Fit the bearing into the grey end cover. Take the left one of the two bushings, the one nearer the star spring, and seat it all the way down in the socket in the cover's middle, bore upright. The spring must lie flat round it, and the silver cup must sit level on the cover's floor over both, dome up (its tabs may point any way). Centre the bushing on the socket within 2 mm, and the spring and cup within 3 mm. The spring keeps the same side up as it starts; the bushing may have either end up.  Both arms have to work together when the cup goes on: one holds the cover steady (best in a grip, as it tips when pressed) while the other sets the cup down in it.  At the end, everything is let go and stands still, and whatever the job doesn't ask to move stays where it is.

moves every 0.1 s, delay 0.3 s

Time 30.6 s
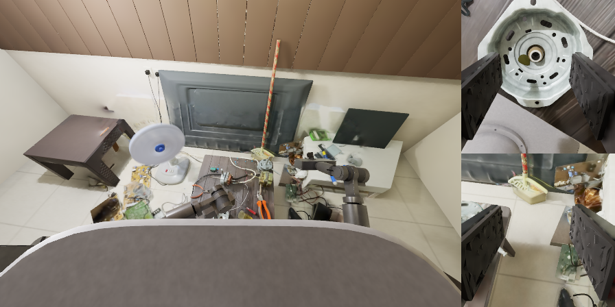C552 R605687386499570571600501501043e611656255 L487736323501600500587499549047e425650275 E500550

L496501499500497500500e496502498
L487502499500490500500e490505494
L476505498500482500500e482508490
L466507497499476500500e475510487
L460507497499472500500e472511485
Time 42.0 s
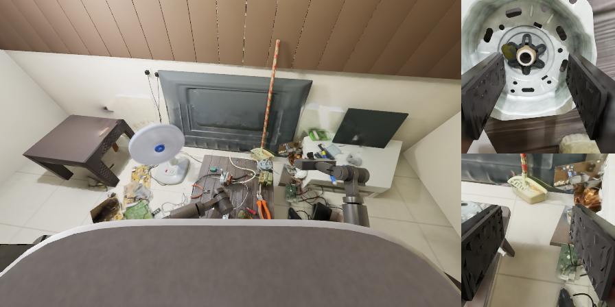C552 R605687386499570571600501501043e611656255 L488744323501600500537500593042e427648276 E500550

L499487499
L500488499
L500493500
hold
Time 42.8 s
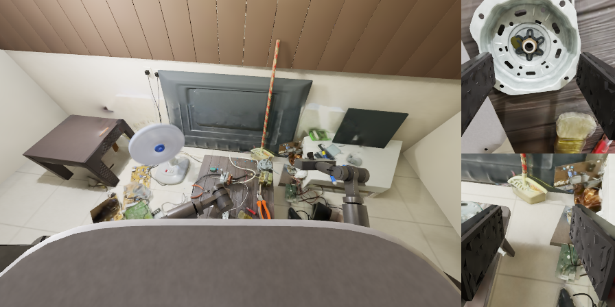C552 R605687386499570571600501501043e611656255 L488736323501600500537500593057e424650276 E500550

L465509499499485500500e471510492
L434514497499474500500e447516486
L414513497499469501500e431516481
L409507496499469501500e429511480
L421500497501473501500e437505482
L448498498501483501500e459501488
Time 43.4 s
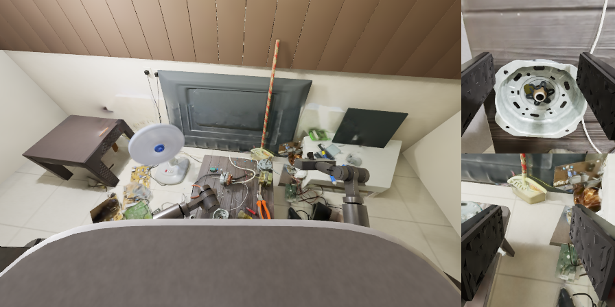C552 R605687386499570571600501501043e611656255 L470739323502600499510501599057e411653272 E500550

L479499499500494501500e485500495
L496501499
hold
hold
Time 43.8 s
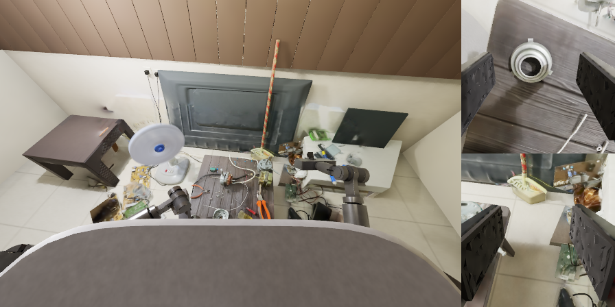C552 R605687386499570571600501501043e611656255 L441740323499600500477500597057e388656266 E500550

hold
R497502500e499501499
R490509500500499500500e496502497
R480518500501497500500e493503493
R469527499502495499500e489504489
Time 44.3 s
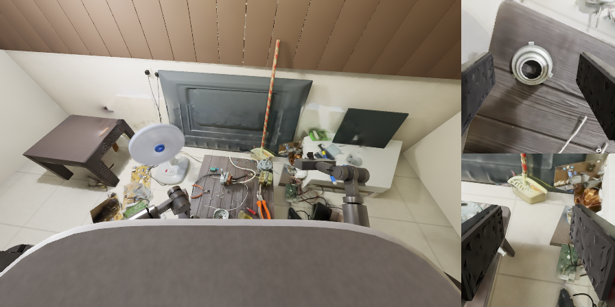C552 R605687386499570571600501501043e611656255 L441740322499600500477500597057e388656266 E500550

R459535496502494499500e486505486
R449540493503493499500e483505484
R442543488504492499500e480505482
R435546481504491500500e478505480
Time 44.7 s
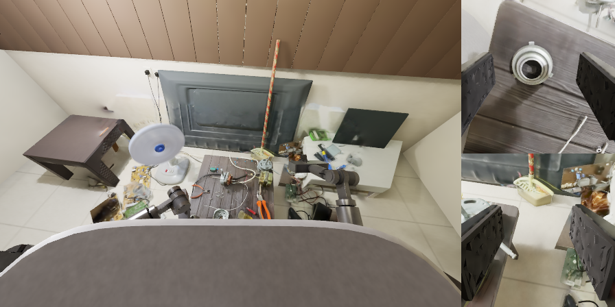C552 R596695387496568573600500505043e608657253 L441740322499600500477500597057e388656266 E500550

R429546475504490500500e478504479
R425544468505489500500e477503478
R422540462506489500500e476502476
R422535455506490501500e476501476
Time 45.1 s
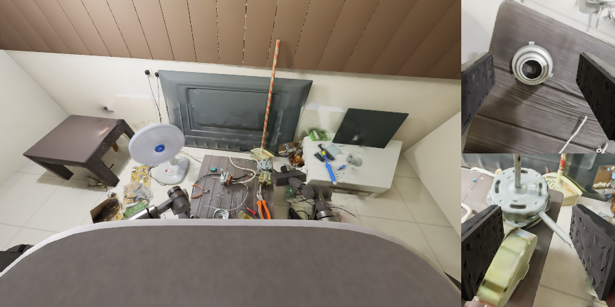C552 R571713382488564576598498517043e600659245 L441740322499600500477500597057e388656266 E500550

R500500500500500500500
R500500500500500500500 B500500500
R508490507
R507493507
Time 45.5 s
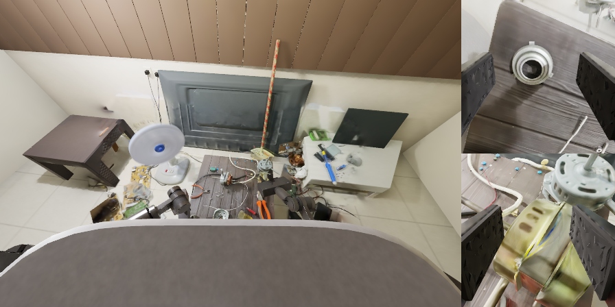C552 R554721376481559578596496526044e595659241 L441740322499600500477500597057e388656266 E500550

R502499501
hold
hold
hold
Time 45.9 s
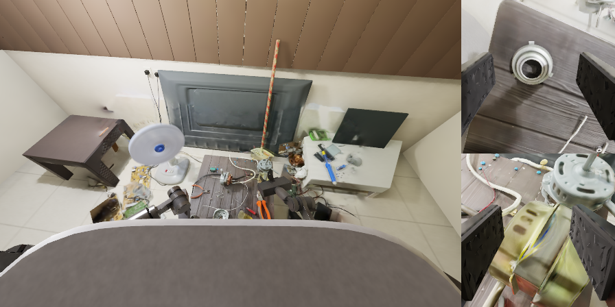C552 R555720377482559578597496526044e595659241 L441740322499600500477500597057e388656266 E500550

hold
R499494499
R500488499
R500487498
R500487497
R500487497
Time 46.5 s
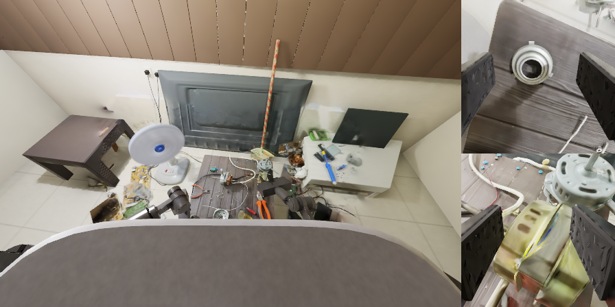C552 R554718376481560578596496526044e595659240 L441740322499600500477500597057e388656266 E500550

R500487498
R500492498
R500494495
R500493490
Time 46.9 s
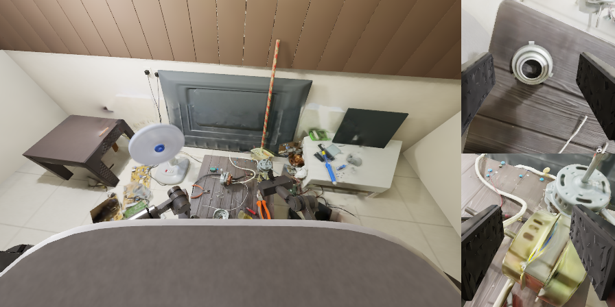C552 R554713375481560578596496527044e594659238 L441740322499600500477500597057e388656266 E500550

R500491488
R500492488
R501492489
R500493489
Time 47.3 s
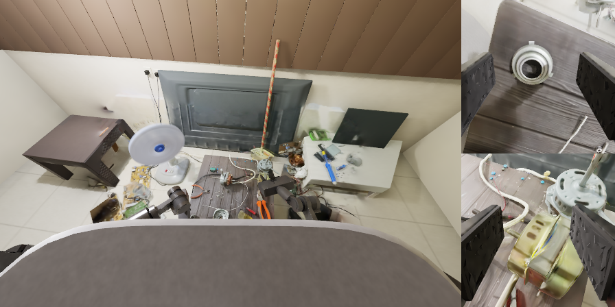C552 R554709372481560578596496527044e594659235 L441740322499600500477500597057e388656266 E500550

R500493488
R500492488
R501495493
R500499498
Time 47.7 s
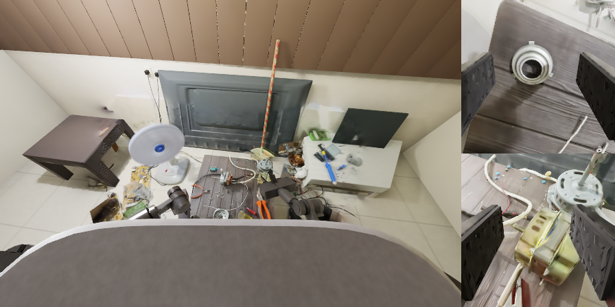C552 R554706368481560578596496527044e593659231 L441740322499600500477500597057e388656266 E500550

hold
hold
hold
hold
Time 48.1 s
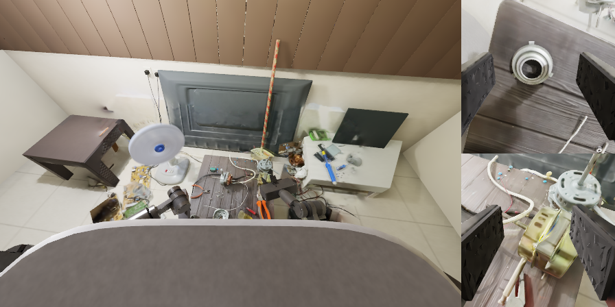C552 R554704365481560578596496527044e593659228 L441740322499600500477500597057e388656266 E500550

R497503499e500500499
R487509497501498501500e497500499
R474517495502496501500e493500497
R462524491502496501500e490500497
R453529485503494502500e488499496
R447532480504493502500e487499494
R443533473504493502500e485499494
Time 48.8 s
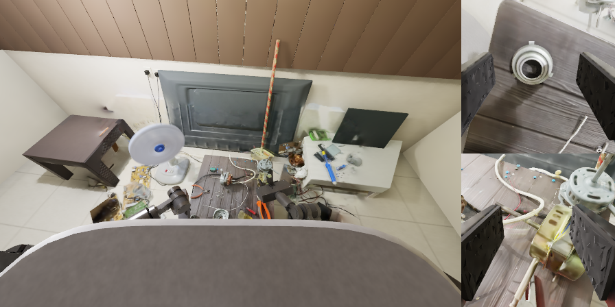C552 R547709364479558579596496529044e591659227 L441740322499600500477500597057e388656266 E500550

R441531468505492502500e484498494
R443529463505492502500e485498494
R448526461505493502500e486498495
R453521460505493502500e487498495
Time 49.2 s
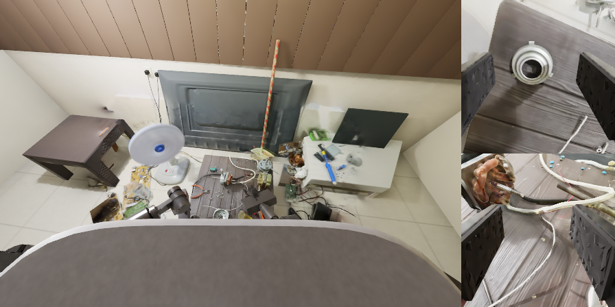C552 R524722355469552579592497538044e586659225 L441740322499600500477500597057e388656266 E500550

R460516463505494502500e489498496
R469512467505494501500e490498496
R478508475503496501500e493499497
R487504485e496499498
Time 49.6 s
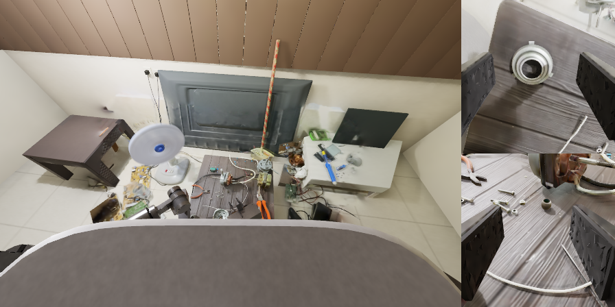C552 R503733339459545579588496547043e580658223 L441740322499600500477500597057e388656266 E500550

R495501494e498500499
hold
hold
hold
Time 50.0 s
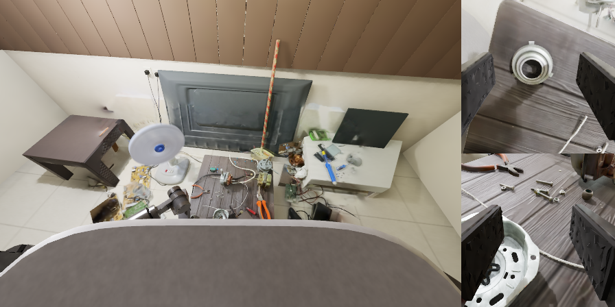C552 R495736330455542579586495551043e577657222 L441740322499600500477500597057e388656266 E500550

hold
R499508501e498501508
R499522501e493501519
R499523501e491500520
R498509502e495500511
hold
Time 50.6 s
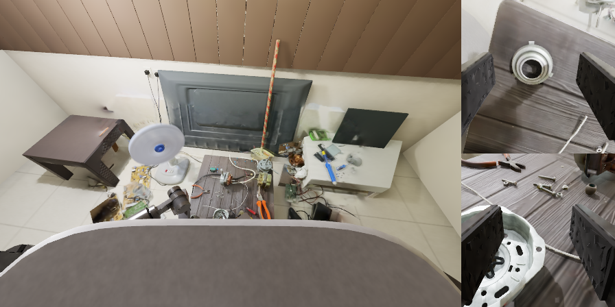C552 R495739329455542579586495551043e577657223 L441740322499600500477500597057e388656266 E500550

hold
hold
hold
L504508500e503500501
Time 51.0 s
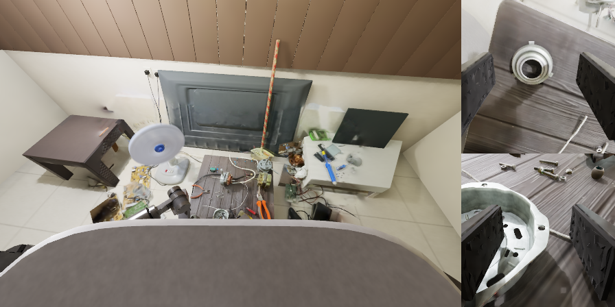C552 R495744329455543579586495551043e575657228 L441740322499600500477500597057e388656266 E500550

L510523500e508500502
L511525500e509501502
L506512500e504500500
L502502500
hold
